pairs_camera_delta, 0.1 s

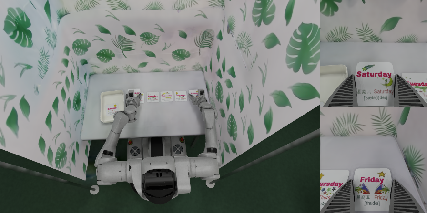R 287 -97 1561, -5 -35 93, 100 -4 4, 92. L -204 -91 1481, -6 -42 91, 100 -5 4, 92. Camera 1351, 1 -47 -88

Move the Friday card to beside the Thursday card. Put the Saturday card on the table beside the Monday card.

R: position x=+1 y=-2 z=-1 rotation rx=+0.4 ry=+0.4 rz=-0.2 grip=-6 | L: position x=+24 y=+0 z=+36 rotation rx=-3.5 ry=+1.0 rz=+0.5 grip=-5
